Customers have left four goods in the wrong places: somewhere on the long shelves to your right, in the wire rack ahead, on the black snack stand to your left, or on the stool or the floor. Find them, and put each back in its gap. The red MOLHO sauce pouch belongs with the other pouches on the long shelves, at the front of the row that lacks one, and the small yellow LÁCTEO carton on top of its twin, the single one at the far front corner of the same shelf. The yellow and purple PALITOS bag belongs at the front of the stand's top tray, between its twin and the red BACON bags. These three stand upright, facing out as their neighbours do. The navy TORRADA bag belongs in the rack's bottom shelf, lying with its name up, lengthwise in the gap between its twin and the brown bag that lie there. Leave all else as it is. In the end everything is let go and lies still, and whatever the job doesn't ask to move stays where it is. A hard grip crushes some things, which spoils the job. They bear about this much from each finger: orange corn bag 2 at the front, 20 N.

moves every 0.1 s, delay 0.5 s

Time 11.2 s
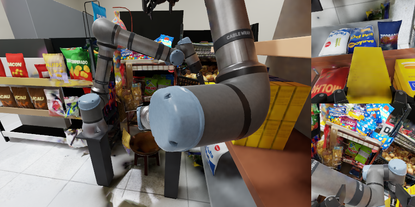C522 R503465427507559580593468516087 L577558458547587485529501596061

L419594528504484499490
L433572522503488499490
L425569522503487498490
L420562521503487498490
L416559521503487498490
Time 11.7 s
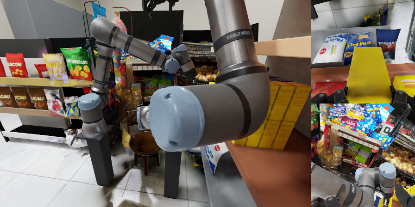C522 R503465427507559580593468516087 L570570461548587490523499597061

L419551519502488498490
L435538515502491498490
L456524510501494499490
L474513506501496499490
L487506503
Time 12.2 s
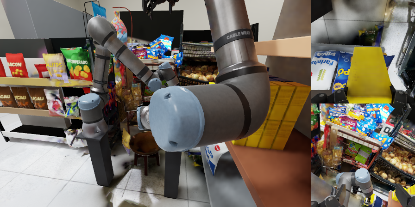C522 R503465427507559580593468516087 L550592468550587499510495599061

L494502502
L497500501
hold
hold
hold
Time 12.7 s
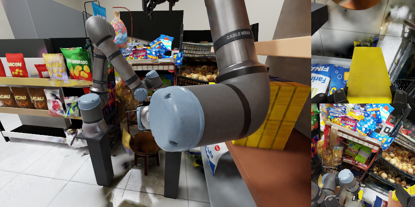C522 R503465427507559580593468516087 L530605472551586506500493600061

hold
hold
L499504500
L493515502499499500490
L484531504498498501490
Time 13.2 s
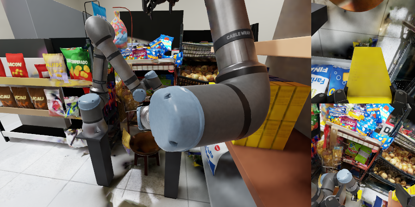C522 R503465427507559580593468516087 L528605473551586507499493600061

L471548507498496501490
L457562509497494501490
L444569509496493501490
L433569509496492501490
L426564507496492501490
L424555506496492501490
L427544504496492501490
L436532503497493501490
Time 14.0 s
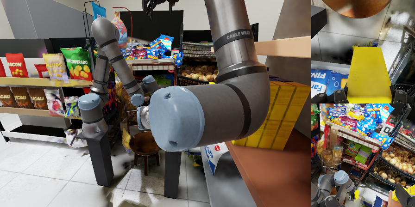C522 R503465427507559580593468516087 L523615474551586507496494600061

L451521501497495501490
L467513501498497500490
L480507500
L489504500
L494503500
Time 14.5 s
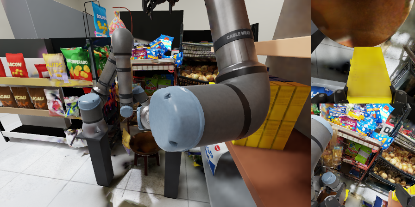C522 R503465427507559580593468516087 L502633476550586508488498599061

L497502500
L498502500
hold
hold
hold
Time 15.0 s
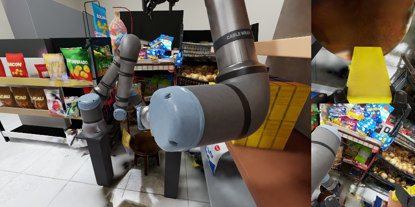C522 R503465427507559580593468516087 L492637476550586508485500599061

hold
hold
hold
L500506499
L499520497
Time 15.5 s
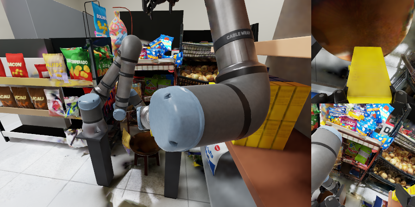C522 R503465427507559580593468516087 L492638476550586508484500599061

L497534495
L496538495
L496530496
L497520497
L499511498
L500505499
L501502500
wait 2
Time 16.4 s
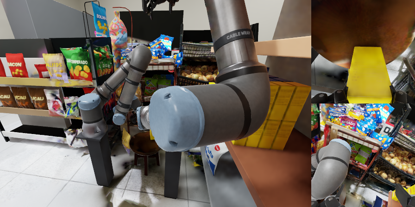C522 R503465427507559580593468516087 L491645475549587507485500599061

hold
L500500500500500500525
L500499500500500500525
L500499500500500500525
L500499500500500500525
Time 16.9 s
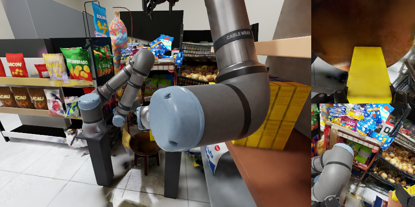C522 R503465427507559580593468516087 L490648475550587508485500599061

L500500500500500500524
L499500500500500500508
hold
hold
L501500500
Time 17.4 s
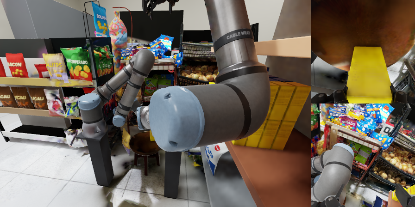C522 R503465427507559580593468516087 L491648475550586508485500599070

L508499501
L518496503
L530491505
L543485507
L553477509
L561467510
L566455511
L568443512500499499500
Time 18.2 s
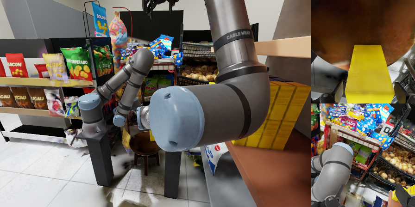C522 R503465427507559580593468516087 L491648475550587508485500599086

L566433512
L561424512
L554419511
L545419510
L536423508
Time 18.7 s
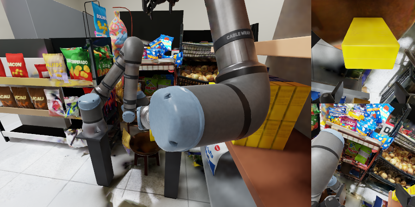C522 R503465427507559580593468516087 L508640478550587508484500599086

L526433506
L518449504
L511466503
L506480502
L503489501
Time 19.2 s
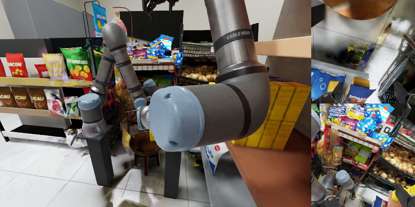C522 R503465427507559580593468516087 L525619481550586508484500599086

L502494501
L501497500
L501498500
hold
hold
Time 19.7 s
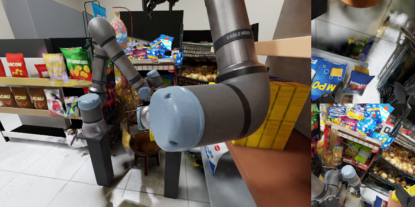C522 R503465427507559580593468516087 L531605482550586508484500599086

hold
hold
L500502500
L501506500500500503500
L501513500499500506500
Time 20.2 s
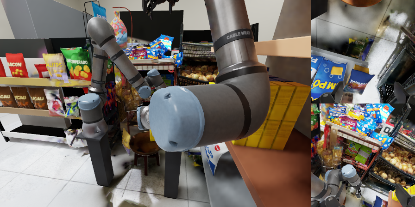C522 R503465427507559580593468516087 L531604482550586508484500599086

L502521500499500510500
L502530500498500514500
L501537500498500518500
L500544500497500522500
L498549499496500526500
L495553498496500529500
L491554497495500532500
L486555496495500534500
L481553495494500536500
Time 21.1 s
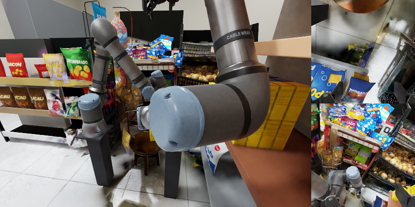C522 R503465427507559580593468516087 L532610483541591507484500599086

L477550495494500537500
L473546494494501538500
L469540494494501539500
L466534494493501539500
L464527493493500540500
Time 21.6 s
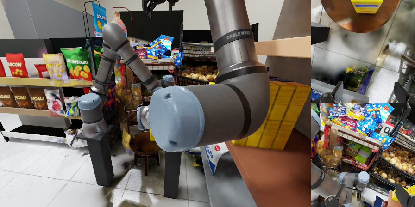C522 R503465427507559580593468516087 L530626482512599502484499599086

L463520493493500539500
L463514493494500538500
L465507494494500537500
L467502494495500535500
L470497494495500533500
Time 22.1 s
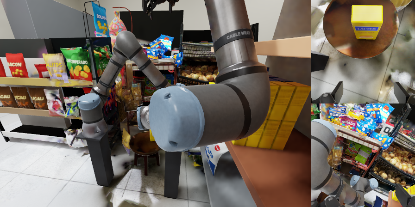C522 R503465427507559580593468516087 L522639481472596496485499599086

L473494495495500531500
L476491495495500528500
L479490496496500525500
L483490497497500521500
L487491497497500517500
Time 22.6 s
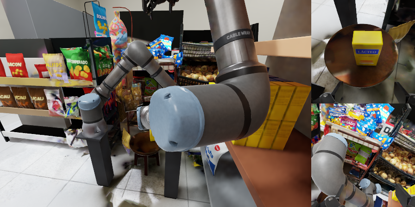C522 R503465427507559580593468516087 L513643479441580491485500599086

L491493498498500512500
L494495499499500508500
L496497499499500504500
L498499499
hold
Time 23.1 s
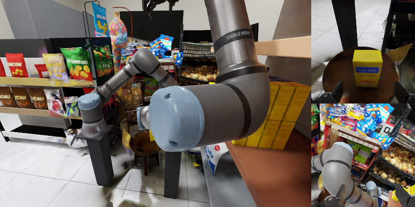C522 R503465427507559580593468516087 L505641477419557487484500599086

hold
hold
hold
hold
hold
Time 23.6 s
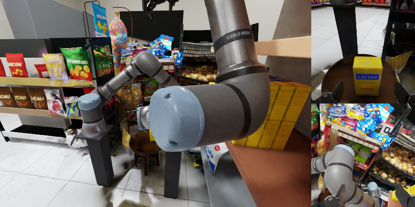C522 R503465427507559580593468516087 L503639477415550486484500599086

hold
L491506499
L470518495
L449528492
L443529491
L454522493
L469514495
L483507497
L492503498
L497500499
hold
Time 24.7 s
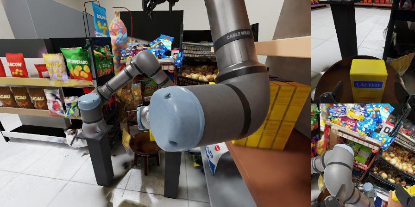C522 R503465427507559580593468516087 L493645475414550486484500599086

L503498501
L504498501
L503499501
L503499501
hold
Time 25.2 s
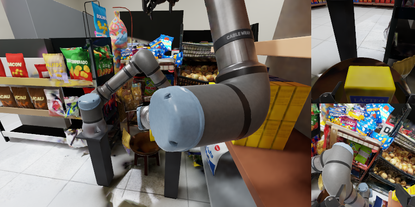C522 R503465427507559580593468516087 L487648474414550486484500599086

hold
hold
L498501500
L498501500
hold
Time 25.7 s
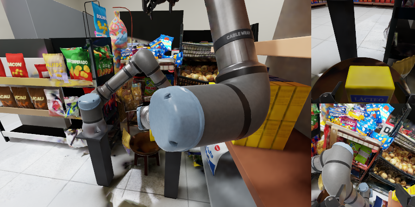C522 R503465427507559580593468516087 L487648474415550486484500599086

hold
hold
hold
hold
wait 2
L501500500500501500460
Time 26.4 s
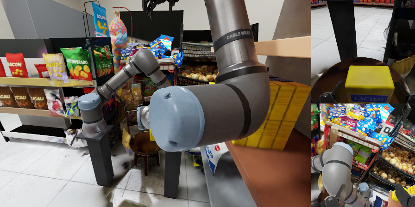C522 R503465427507559580593468516087 L487648474415550486484500599086

L501500500500501500460
L501500500500501500460
hold
L500500500500500500460
L500501500500500500460
L500498500500500500460
L500498500500500500460
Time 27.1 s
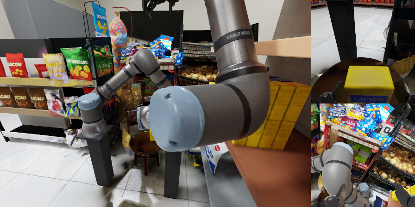C522 R503465427507559580593468516087 L487648475414550487485500599081

L500498500500500500460
hold
hold
hold
hold
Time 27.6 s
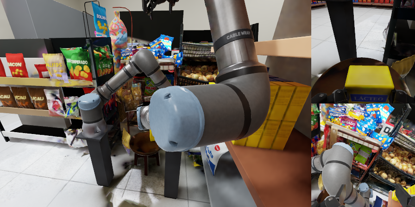C522 R503465427507559580593468516087 L487648475414550487485500599061

L503499500
L508497500498501497490
L517494501495503492490
L529489502491506487490
L542483503487510481490
L554475504483513476490
L565467504480517471490
L575457505478522467490
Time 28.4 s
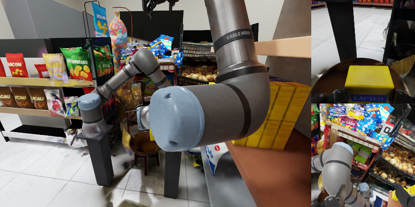C522 R503465427507559580593468516087 L488647475415550487486501599061

L582447505478526463490
L588435506478530460490
L592423506479534457490
L594411506481538456490
L572428504486530465490
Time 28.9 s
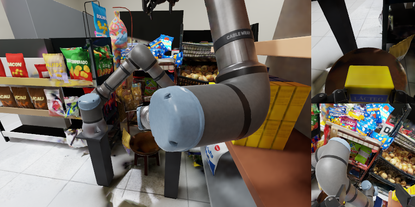C522 R503465427507559580593468516087 L501641476425565488498517599061

L570420504489532465490
L569410503491535464490
L571395503493539461490
L556413502495532468490
L554404502498534467490
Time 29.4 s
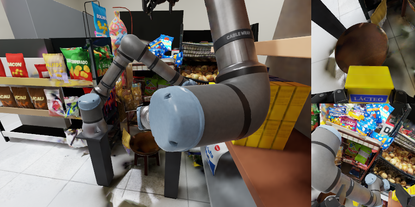C522 R503465427507559580593468516087 L526622477453588489538531587061

L550397501500535466490
L548385500503537464490
L545377499505538463490
L532403499505529472490
L527405499507528473490
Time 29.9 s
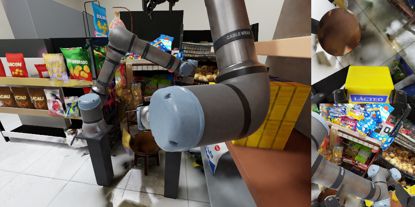C522 R503465427507559580593468516087 L545598478482598491572519566061

L521409498508526475490
L518409498509525476490
L514414498509523477490
L511426498508519481490
L507445498506514486490
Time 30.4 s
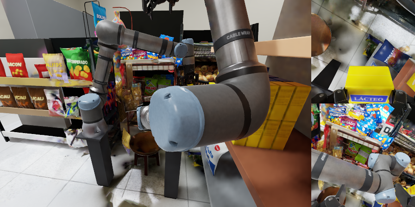C522 R503465427507559580593468516087 L560564479516598493594487533061

L505464499504509491490
L503479499503506494490
L503488499502503497490
L502494500
L502497500
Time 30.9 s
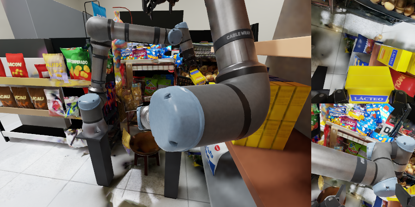C522 R503465427507559580593468516087 L564539478537593495593463507061

L502498500
L502498500
hold
hold
hold
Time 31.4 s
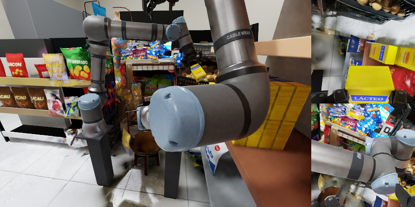C522 R503465427507559580593468516087 L565532478542590495591458500061

hold
hold
L500502500
L499502500
hold
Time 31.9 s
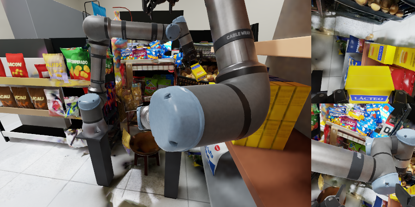C522 R503465427507559580593468516087 L565531478543590496590457500061

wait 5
L501499500500501499490
L504499501501503498490
L507499501502507496490
L512500502504511494490
L516501503506516492490
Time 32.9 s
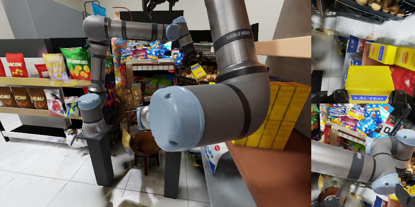C522 R503465427507559580593468516087 L565532478543590495590457500061

L521502504509521491490
L524502505512525489490
L527502506514529487490
L529501506517532485490
L531501507519534483490
L531500507522535481490
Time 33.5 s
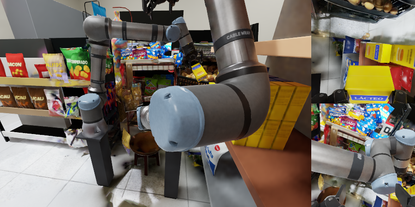C522 R503465427507559580593468516087 L567531478546589494588454493061

L531500508524536480490
L530499508526537479490
L528498508528536479490
L526497509530536478490
L524497508531534478490
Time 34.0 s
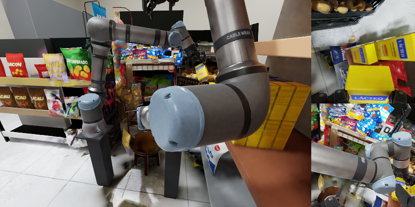C522 R503465427507559580593468516087 L576531480557582491573445459061

L521497508532533478490
L518497508532531479490
L516497507531528480490
L513497507530525481490
L511497506528522483490
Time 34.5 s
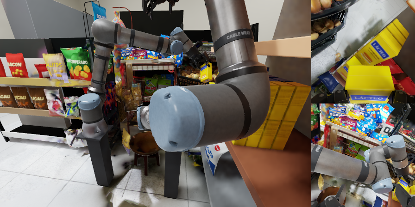C522 R503465427507559580593468516087 L585530482570571488538450422061

L509498506525519485490
L507498505522516487490
L505499504518513490490
L503500503513509492490
L502501502508506495490
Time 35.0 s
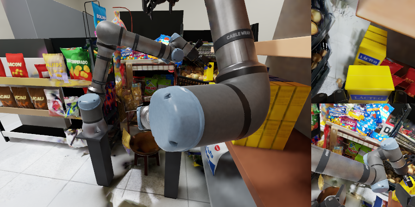C522 R503465427507559580593468516087 L590529484580559485501474403061

L501501501505503497490
L501502501502502499490
hold
L501502500
hold
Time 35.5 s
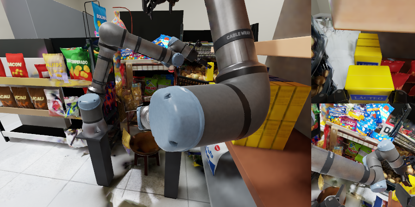C522 R503465427507559580593468516087 L592528486584551484483497401061

hold
hold
hold
hold
L509505498500500502490
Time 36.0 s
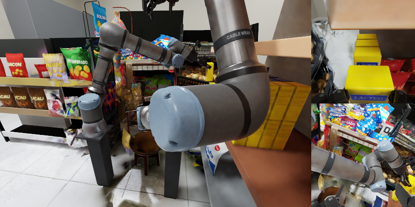C522 R503465427507559580593468516087 L592528486585550483481500402061

L525515494501499504490
L534520491502499506490
L530518491502499505490
L521513493501500504490
L512507496
L506504498
L503502499
hold
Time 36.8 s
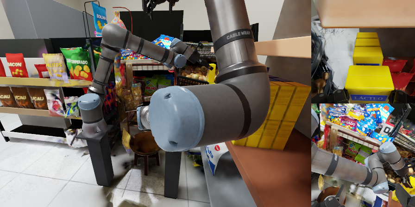C522 R503465427507559580593468516087 L596531485584553484481500402061

hold
hold
hold
L499500500500500500523
L499500500500500500523
